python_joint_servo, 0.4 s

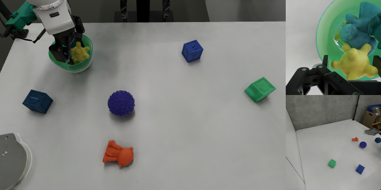R joints -35 38 7 -120 -13 157 -88, 500 -254 87, -1 0 -100, -95 32 1, 76. Camera 915 -34 567, -47 0 -88, 2 100 -1
arm.servo_j([-0.618, 0.667, 0.124, -2.100, -0.219, 2.740, -1.544])
arm.gripper.move(0.076)

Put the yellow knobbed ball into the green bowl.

arm.servo_j([-0.620, 0.665, 0.127, -2.089, -0.217, 2.729, -1.546])
